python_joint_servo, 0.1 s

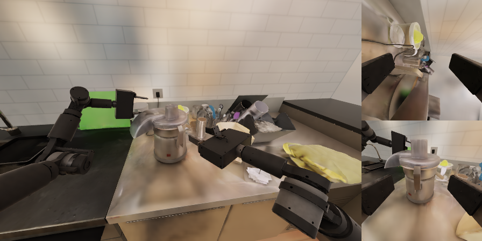R joints 151 -94 34 107 17 -66 -143, 534 13 255, 66 72 -21, 74 -67 1, 85. L joints -152 -73 92 -64 -65 71 -48, 766 367 259, 69 -68 -26, 19 -18 97, 86. Torso joints 476. Base. Head 11 29. Camera 141 15 529, 86 17 -48, 20 -98 1
right.servo_j([2.639, -1.634, 0.590, 1.867, 0.294, -1.156, -2.501])
right.gripper.move(0.085)
left.servo_j([-2.648, -1.279, 1.602, -1.110, -1.138, 1.232, -0.838])
left.gripper.move(0.086)
torso.move(0.476)
base.move(0.000, 0.000, 0.000)
head.move(0.200, 0.497)

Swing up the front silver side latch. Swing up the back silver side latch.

right.servo_j([2.644, -1.628, 0.608, 1.883, 0.308, -1.174, -2.518])
right.gripper.move(0.086)
left.servo_j([-2.655, -1.264, 1.592, -1.123, -1.144, 1.244, -0.843])
base.move(0.000, 0.000, 0.001)
